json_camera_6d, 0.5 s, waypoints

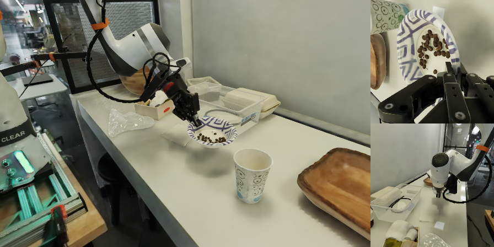R 37 1 698, 52 85 -7, -49 37 79, 10. Camera 428, -6 -89 -46
{"arm": {"position": [0.037, 0.001, 0.698], "rotation": [-0.700, 0.371, -0.610, -0.493, 0.367, 0.789], "gripper": 0.010}}

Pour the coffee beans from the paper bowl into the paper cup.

{"arm": {"position": [0.033, -0.047, 0.648], "rotation": [-0.721, 0.351, -0.597, -0.553, 0.228, 0.802], "gripper": 0.010}}
